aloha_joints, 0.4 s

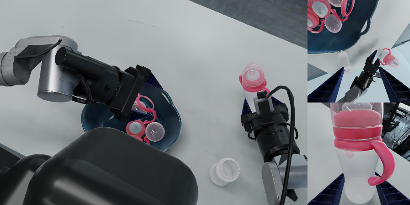R joints -21 -50 30 -95 133 -21 74, 512 -196 96, 75 45 -48, 61 -75 25, 60. L joints -35 66 -32 -135 69 58 -59, 333 59 220, 30 -56 -77, 93 -1 37, 75. Camera 90 -62 1037, 28 14 -95, 44 -90 0
[-0.615, 1.159, -0.559, -2.357, 1.199, 1.020, -1.025, 0.72, -0.363, -0.867, 0.531, -1.662, 2.328, -0.368, 1.294, 0.58]

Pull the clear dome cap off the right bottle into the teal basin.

[-0.615, 1.159, -0.559, -2.357, 1.199, 1.020, -1.025, 0.74, -0.442, -0.935, 0.639, -1.695, 2.247, -0.397, 1.190, 0.19]
